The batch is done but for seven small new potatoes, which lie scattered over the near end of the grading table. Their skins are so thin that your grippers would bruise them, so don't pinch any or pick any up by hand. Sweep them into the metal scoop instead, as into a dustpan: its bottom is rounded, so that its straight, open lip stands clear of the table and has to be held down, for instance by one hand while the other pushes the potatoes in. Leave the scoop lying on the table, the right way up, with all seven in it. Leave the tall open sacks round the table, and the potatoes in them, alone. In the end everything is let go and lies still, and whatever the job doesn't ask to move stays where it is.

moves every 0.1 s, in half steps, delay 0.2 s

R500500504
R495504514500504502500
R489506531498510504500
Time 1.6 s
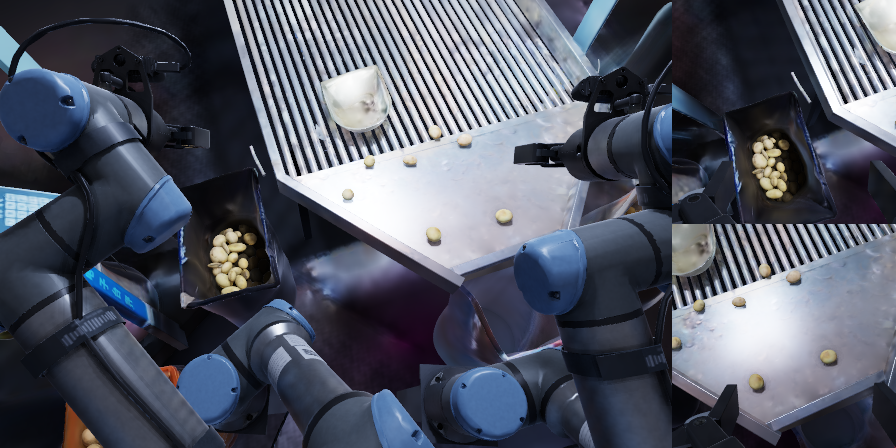C566 R589647344501588548600501495087 L434646354501587550600501496088

R484510549496518504500
R476514566495522506500
R469522578495526506500
R462530591495530508500
R453538600495534506500
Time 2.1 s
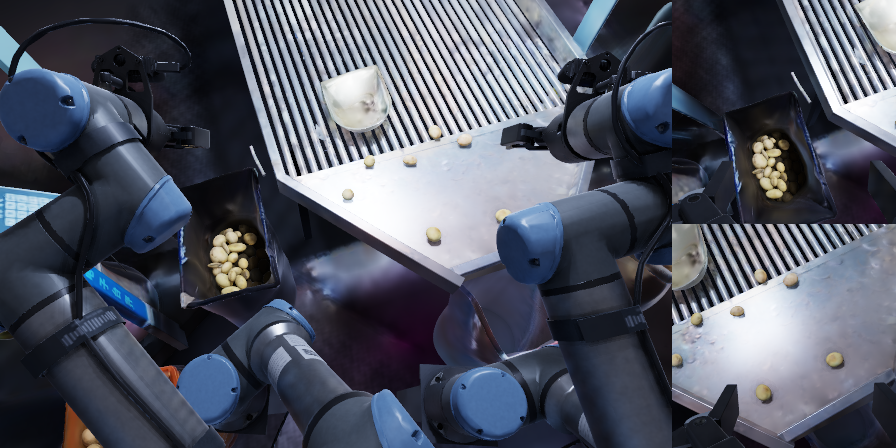C566 R586650354504589545599504483087 L434646354501587550600501496088

R446546608497538508500
R438554613497540506500
R431564616499542506500
R421574618499542506500
R416584615501544506500
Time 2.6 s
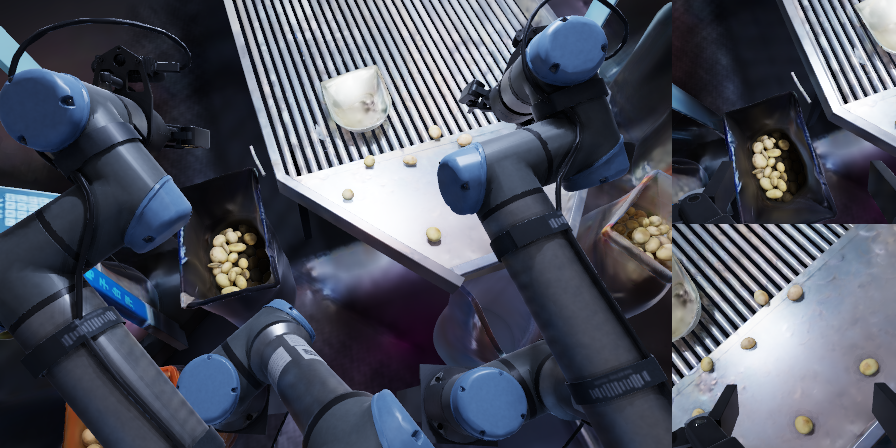C566 R574660377512591540589508456087 L434646354501587550600501496088

R410594612504544504500
R406602606506544503500
R405610598508544503500
R404614590508544503500
R405618580510542501500
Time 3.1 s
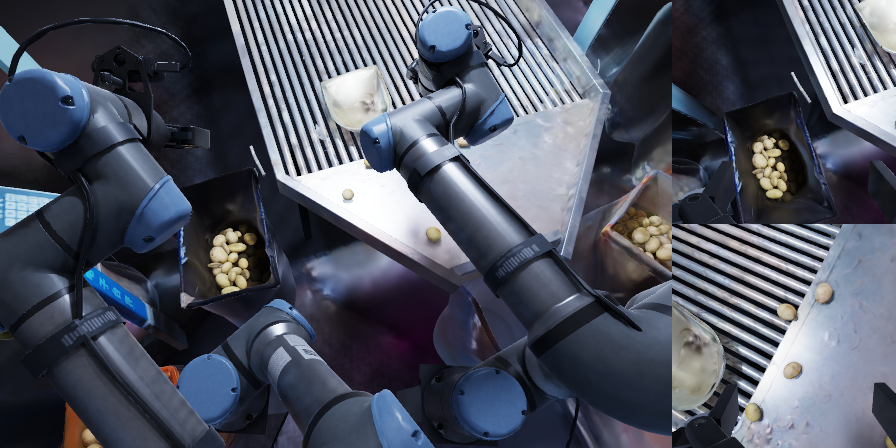C566 R555681402522590537569512428087 L434646354501587550600501496088

R405618570510538501500
R410616560512534501500
R417612551512532501500
R426606542514530501500
R435596532512526501500
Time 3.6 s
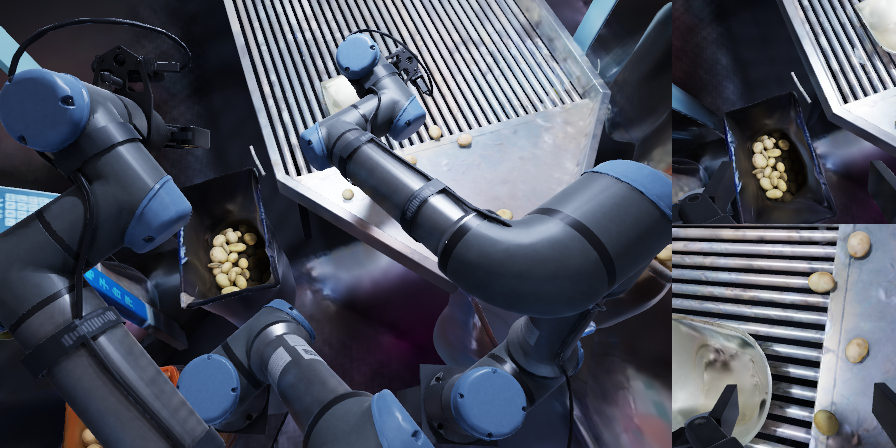C566 R534708419532588535543519412087 L434646354501587550600501496088

R446584523510520501500
R456568518508516501500
R467552511508512501500
R479530508506508501500
R490514503
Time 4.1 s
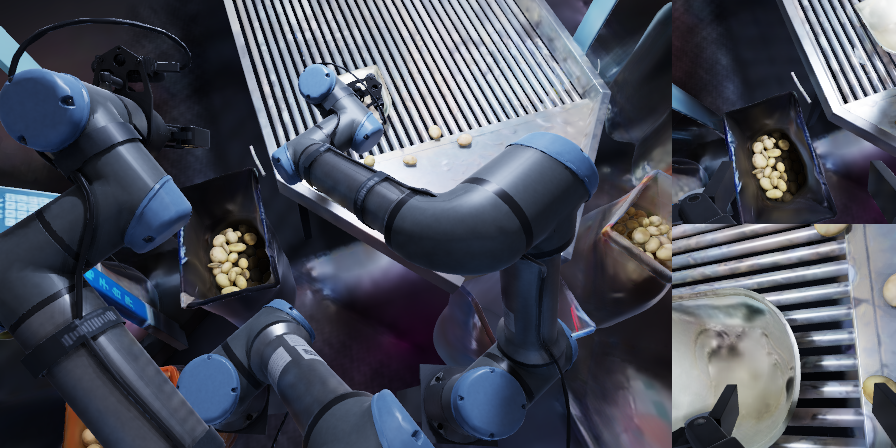C566 R521727425538585536527527408087 L434646354501587550600501496088

R498504502
hold
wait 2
R509524513
R529570533500502500500
R543590540
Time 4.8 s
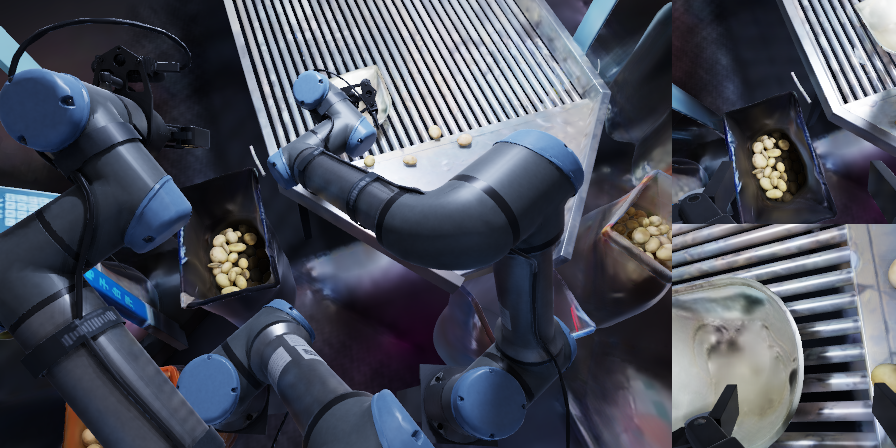C566 R520730426539585537525529407087 L434646354501587550600501496088

R530560525
R511518507
hold
hold
hold
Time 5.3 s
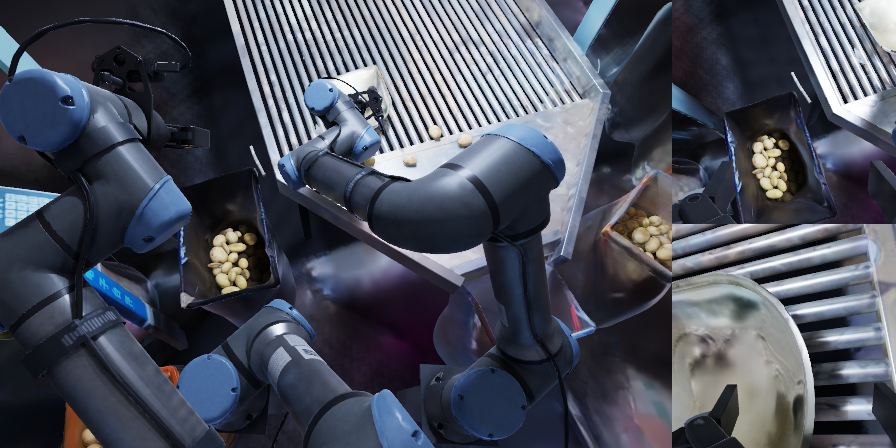C566 R525742431539585536524529407087 L434646354501587550600501496088

hold
R500500500500502500460 L500500500500500500460
R500500500500502500460 L500500500500500500460
R500498500500502500460 L500500500500500500460
R500500500500500500460 L500500500500500500460
R500500500500500500460 L500500500500500500460
R498500502500500500460 L500500500500500500460
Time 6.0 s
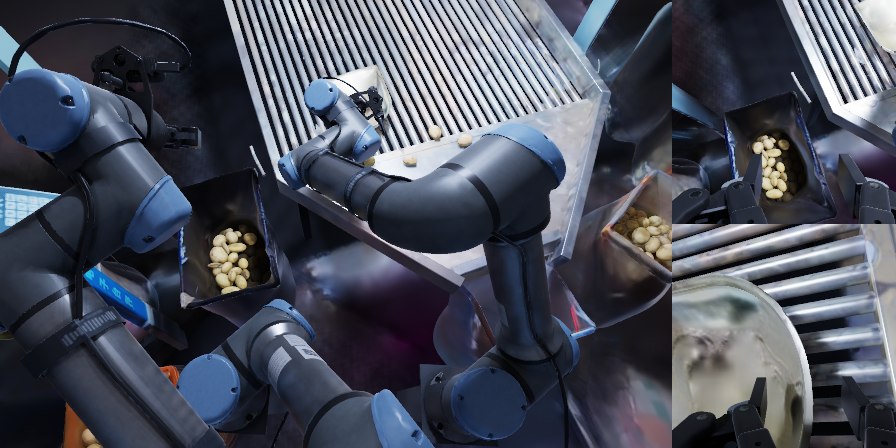C566 R525742431540585536523528407049 L434646354501587550600501496050

R500500500500500500471 L500500500500500500467
R500500500500500500487 L500500500500500500483
R500502500500500500492 L500500500500500500494
R500500500500500500493
R500500500500500500493
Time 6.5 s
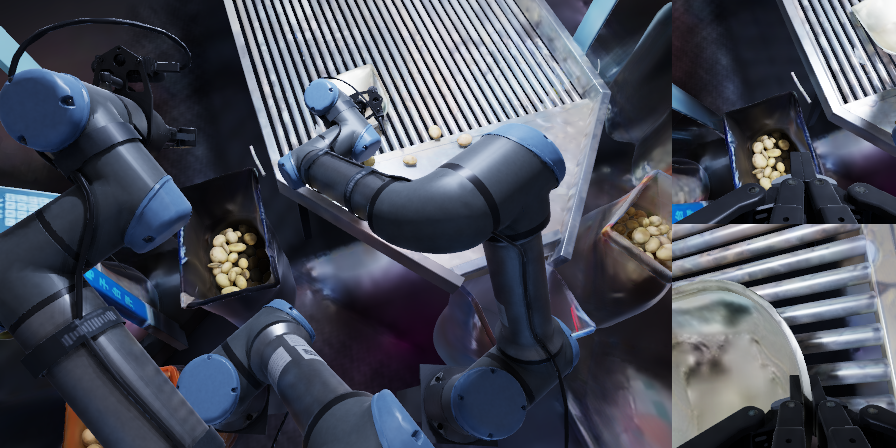C566 R525742431539585536523529407007 L434646354501587550600501496001

R506494501498498500493
R528476504498492502493
R555452509496484502493
R583426511498478504493
R597412511498472504493
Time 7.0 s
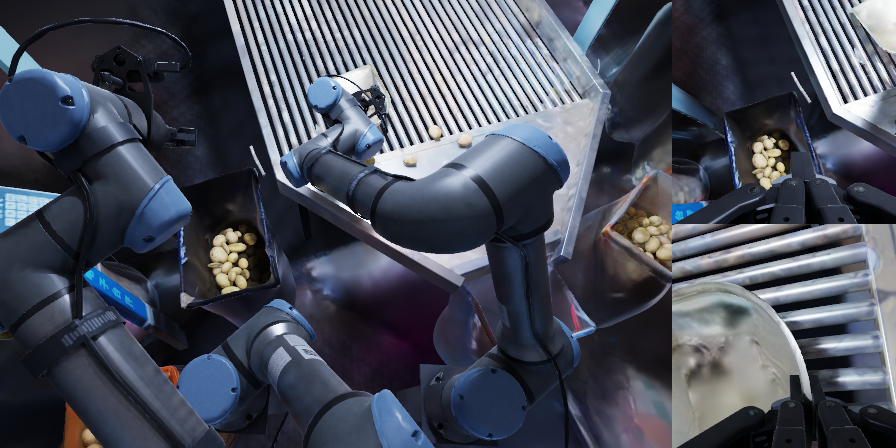C566 R528740431538585536526527407007 L434646354501587550600501496000

R608404506500470504493
R606404501500468500493
R599412497502472498493
R579428497504476498493
R551452496504484500493
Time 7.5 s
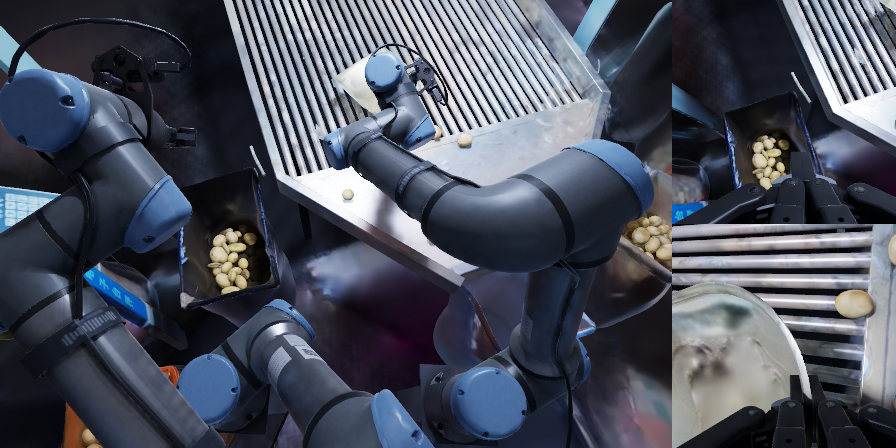C566 R550721433528586542545526415007 L434646354501587550600501496000

R522476498502492500493
R504490500
R500496500
R500494502
R500496500
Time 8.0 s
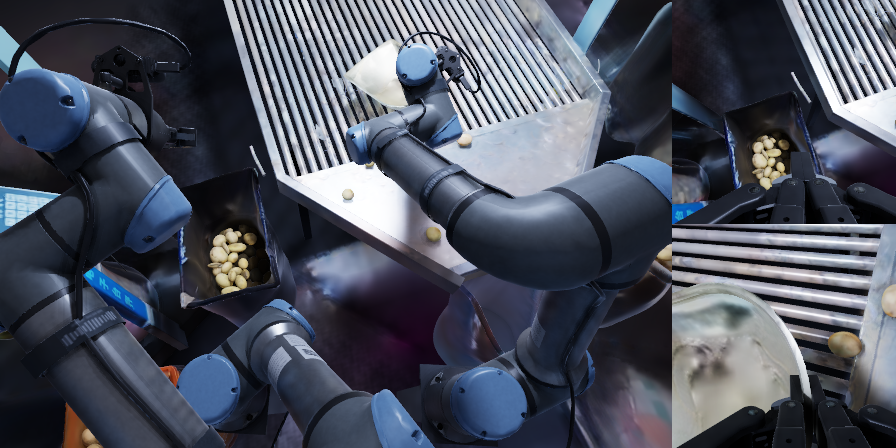C566 R559714432525586545553527420007 L434646354501587550600501496000

R500494502
R500496500
hold
hold
hold
hold
